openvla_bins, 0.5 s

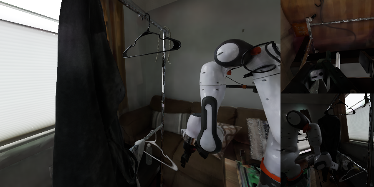R 286 445 720, -11 95 28, -68 13 -72, 55. Camera 854, -1 -99 -17

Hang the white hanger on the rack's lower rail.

128 128 128 128 128 128 158
